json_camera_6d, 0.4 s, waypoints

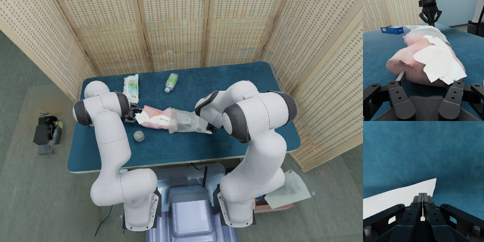R 165 42 1278, -25 47 85, 6 88 -47, 1. L -258 -37 1335, 97 19 16, -12 92 -38, 60. Camera 1194, -2 -47 -88
{"right": {"position": [0.165, 0.042, 1.278], "rotation": [0.968, 0.068, 0.244, 0.057, 0.881, -0.470], "gripper": 0.001}, "left": {"position": [-0.258, -0.037, 1.335], "rotation": [0.220, -0.345, -0.912, -0.120, 0.919, -0.376], "gripper": 0.060}}

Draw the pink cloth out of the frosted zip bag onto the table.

{"right": {"position": [0.167, 0.046, 1.281], "rotation": [0.970, 0.061, 0.234, 0.058, 0.880, -0.472], "gripper": 0.000}, "left": {"position": [-0.269, -0.037, 1.336], "rotation": [0.218, -0.341, -0.915, -0.130, 0.919, -0.373], "gripper": 0.020}}
